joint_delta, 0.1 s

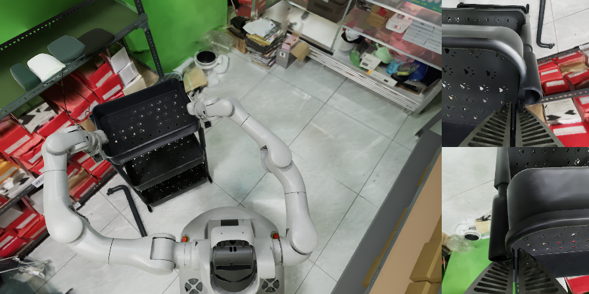R joints 51 0 -76 -49 -57 53 42, 727 176 770, 63 37 -68, -44 90 8, 5. L joints -123 74 158 -75 32 -67 -48, 533 585 769, 52 16 -84, -42 90 -9, 4. Camera -138 21 1786, 52 1 -85, -3 -100 -3

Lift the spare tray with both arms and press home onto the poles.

R493493500487500491506495 L498507504491507506495496
